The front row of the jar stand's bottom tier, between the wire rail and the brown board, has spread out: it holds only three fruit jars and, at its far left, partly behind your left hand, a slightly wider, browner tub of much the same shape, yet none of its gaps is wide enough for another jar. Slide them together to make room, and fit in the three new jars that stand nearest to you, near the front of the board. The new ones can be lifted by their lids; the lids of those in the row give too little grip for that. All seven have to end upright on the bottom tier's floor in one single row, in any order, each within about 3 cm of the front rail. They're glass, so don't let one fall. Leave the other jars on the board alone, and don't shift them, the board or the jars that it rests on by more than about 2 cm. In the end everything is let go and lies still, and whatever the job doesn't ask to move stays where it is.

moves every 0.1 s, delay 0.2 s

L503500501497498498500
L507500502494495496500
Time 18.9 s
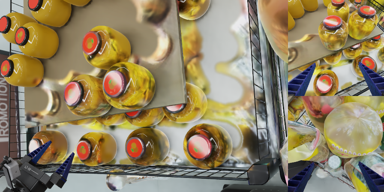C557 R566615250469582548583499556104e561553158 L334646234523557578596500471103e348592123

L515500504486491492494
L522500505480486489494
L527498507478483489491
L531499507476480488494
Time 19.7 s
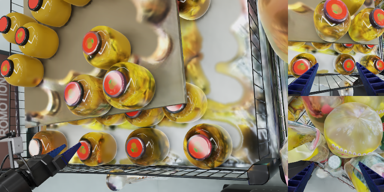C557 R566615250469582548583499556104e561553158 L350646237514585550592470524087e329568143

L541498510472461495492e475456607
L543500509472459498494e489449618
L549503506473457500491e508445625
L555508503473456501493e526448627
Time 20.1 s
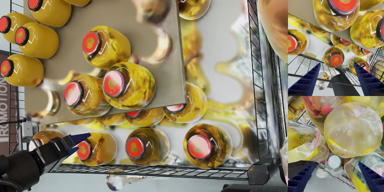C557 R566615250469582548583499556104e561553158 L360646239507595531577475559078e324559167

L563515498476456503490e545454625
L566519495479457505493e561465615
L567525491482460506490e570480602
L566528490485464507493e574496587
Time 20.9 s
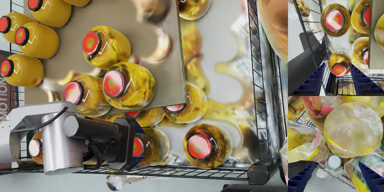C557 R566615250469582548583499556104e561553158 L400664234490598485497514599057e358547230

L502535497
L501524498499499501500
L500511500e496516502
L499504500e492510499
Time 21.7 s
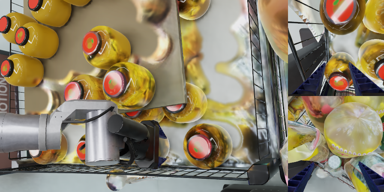C557 R566615250469582548583499556104e561553158 L403679233491598482493518598057e364560238

hold
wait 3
L500507500
L500513500500500499500
L501526498500500498500
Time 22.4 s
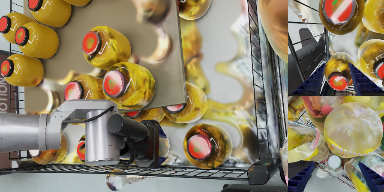C557 R566615250469582548583499556104e561553158 L403680233491598482493517598057e364562238

L501535498500500497500e493534501
L500539497499499497500e491540499
L502539498500499497500
L508532499500499495500
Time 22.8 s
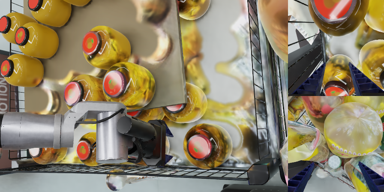C557 R566615250469582548583499556104e561553158 L403692233494598482493517598057e363571239

L512526498500499494500e495529495
L518515501500499493500e493524494
L524505501500499492500
L525500503501498492500
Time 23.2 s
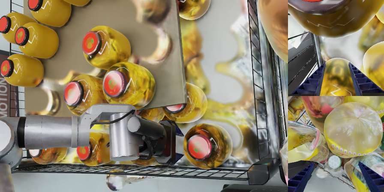C557 R566615250469582548583499556104e561553158 L408703233502598483495517598057e362582238

L524500500500499493500
L526500501500500492500e496515495
L527500502500499492500e494517493
L526500502501498492500
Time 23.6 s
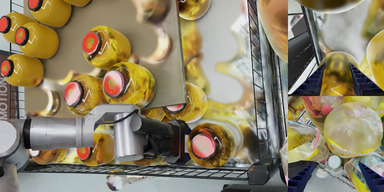C557 R566615250469582548583499556104e561553158 L418703234513598483496517598057e361587237

L525499502501499492500
L526499502500500491500
L526499502500499492500
L523499500500498493500e499514495
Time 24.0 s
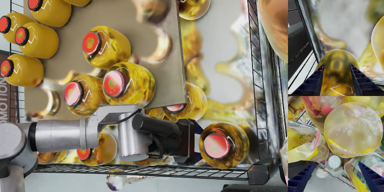C557 R566615250469582548583499556104e561553158 L427703235524596485497516599057e360592235

L520499500500499494500e498514494
L511500500500500497500
L505500500
L503499499
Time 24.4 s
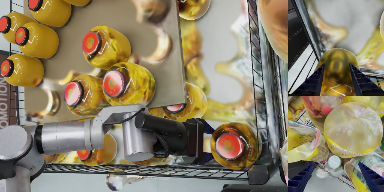C557 R566615250469582548583499556104e561553158 L434703235531594485496517598057e360595234

L503499499
L503499499
L503499499
L502499499
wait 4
L493500500499500503500
L485500499499500506500
L465500496498500513500
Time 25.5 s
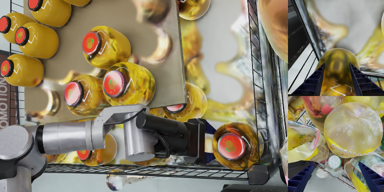C557 R566615250469582548583499556104e561553158 L433703235529595485496517598057e360594234

L449501495498502519500
L441501497499502522500
L439501496499502522500e496494499
L438503495498502519500e490499495
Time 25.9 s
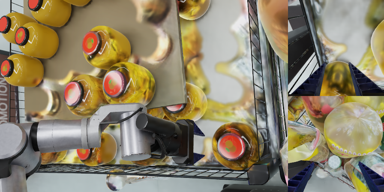C557 R566615250469582548583499556104e561553158 L417703234507598483494518598057e359591235

L440505493498501515500
L447506494499500512500
L455504494499500509500
L460502495499500504500
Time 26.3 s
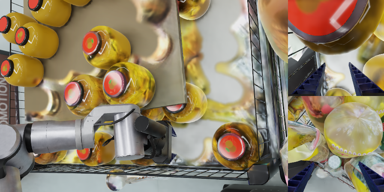C557 R566615250469582548583499556104e561553158 L394705233484597482493517598057e356589234

L459501495e474497483
L455501494e472496480
L452501493
L453501494
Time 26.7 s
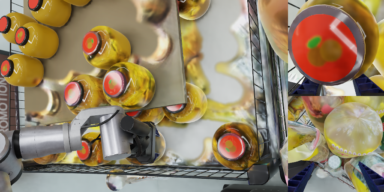C557 R566615250469582548583499556104e561553158 L379705232482597482493517598057e348587229

L452501494
L454501494
L457500492499498502500
L459500492499498502500
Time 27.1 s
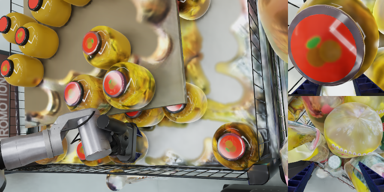C557 R566615250469582548583499556104e561553158 L362705232481597483494516599057e339583222

L455500491499497502500
L452501490498497502500
L452501490498497502500
L453500491499497502500
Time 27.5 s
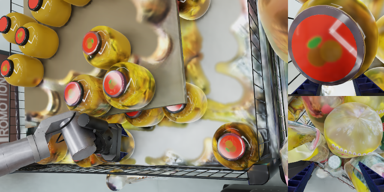C557 R566615250469582548583499556104e561553158 L347705231482597483494516599057e334580216

L453500491499498502500
L455500490499498502500
L457500491499497502500
L466499491499497502500
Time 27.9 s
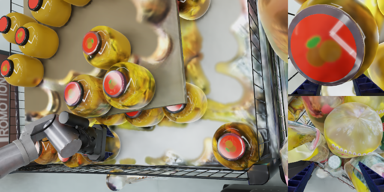C557 R566615250469582548583499556104e561553158 L331705230481597483495516599057e330579212

L475499493499497502500
L487500494
L492500495
L494499495
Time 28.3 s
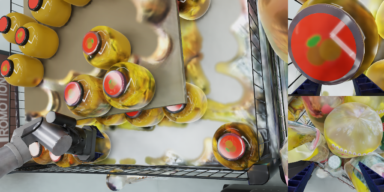C557 R566615250469582548583499556104e561553158 L323705229481597483493516598057e329579209

L495499495
L495499495
L495499495
L495500496
L496500496
L497500497
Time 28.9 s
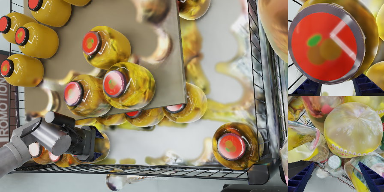C557 R566615250469582548583499556104e561553158 L322705229481596482492516598057e329579209

L498500497
L498500497
L498500497
L498500497
L498500497
L498500497
L498500497
L498500497
L498500497
L501493498499500499500
L503487498
L509470502501500497500
L514457505502501495500
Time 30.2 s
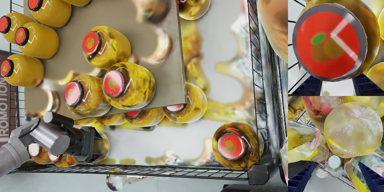C557 R566615250469582548583499556104e561553158 L322703228481596481491518598057e328575207

L514444509503501493500
L512438511504502492500
L507435513505503493500
L508434513506503493500
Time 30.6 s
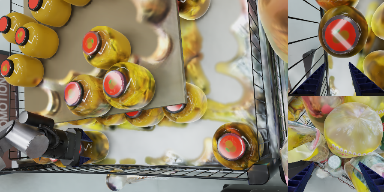C557 R566615250469582548583499556104e561553158 L324681227488598482493517598057e325564197

L513436521506514492507
L518439527506524492507
L522443536507531492514
L523447538507536493511
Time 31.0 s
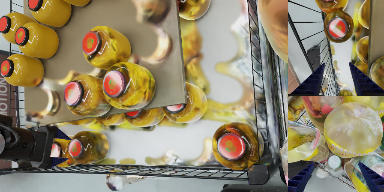C557 R566615250469582548583499556104e561553158 L327655232496599488513512598063e323554186

L521460546507537495515
L521472553506537497510
L520486559504538498512
L519494565504538498508
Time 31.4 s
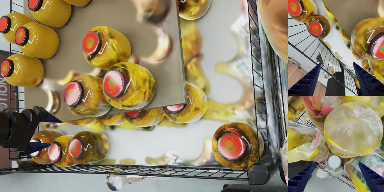C557 R566615250469582548583499556104e561553158 L335639248499600496563504577082e326553192

L515502554503529499508
L513505542503520499505
L509509525502510499500e512502522
L506511515501503500500e508501513
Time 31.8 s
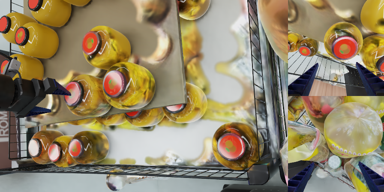C557 R566615250469582548583499556104e561553158 L341639269500600499590501543093e331556208

L504506507
L505501505
L503499504
L503499504
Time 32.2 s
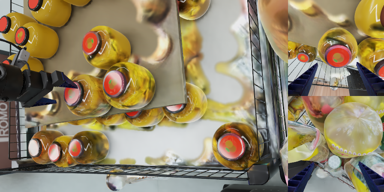C557 R566615250469582548583499556104e561553158 L342642272500600499591501541093e334556213

L503499504
L503499504
L503499503
L502500502
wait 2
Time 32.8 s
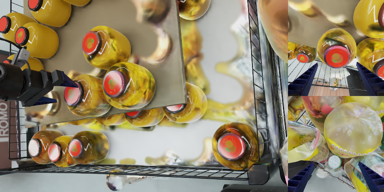C557 R566615250469582548583499556104e561553158 L343642272500600500591500540093e334557213

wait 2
L500504500
L500508499
L499514498500500500492
L498518498500500500492
